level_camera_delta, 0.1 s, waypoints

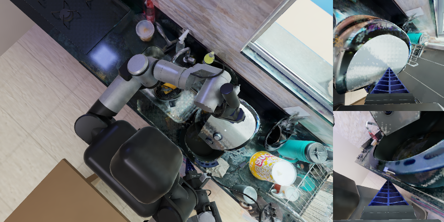R 127 889 -162, -19 39 90, 80 59 -9, 0. L 296 672 38, 57 78 -26, 73 -62 -28, 0. Camera 1153, 1 99 12, 100 -1 0

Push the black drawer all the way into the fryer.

R507499508500500500500 L499504501500500501500
